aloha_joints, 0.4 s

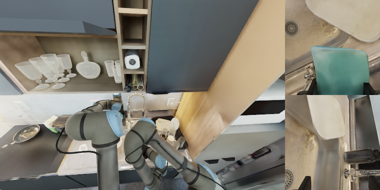R joints -40 -162 -137 93 81 -71, 449 9 240, 68 60 -42, 48 8 88, 88. L joints -86 -130 -81 -59 89 -150, 716 166 331, -1 0 -100, 44 90 0, 67. Camera 27 9 1157, 79 -8 -61, -8 -100 3
[-1.506, -2.271, -1.416, -1.022, 1.548, -2.624, 0.77, -0.696, -2.823, -2.399, 1.615, 1.422, -1.247, 1.00]

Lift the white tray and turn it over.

[-1.506, -2.259, -1.412, -1.031, 1.548, -2.624, 0.31, -0.696, -2.823, -2.399, 1.615, 1.422, -1.247, 1.00]
